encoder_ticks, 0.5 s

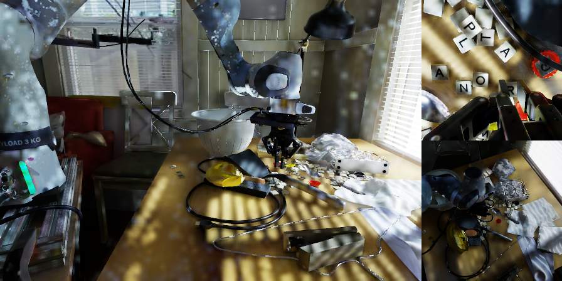R joints -12 47 7 -93 -9 141 -23, 685 -59 21, 1 0 -100, -41 91 -1, 17. Camera 151 -671 315, 40 88 -27, 91 -42 1
1917,2588,2131,990,1947,3656,1784,17

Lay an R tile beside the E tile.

1915,2580,2132,978,1949,3652,1783,0
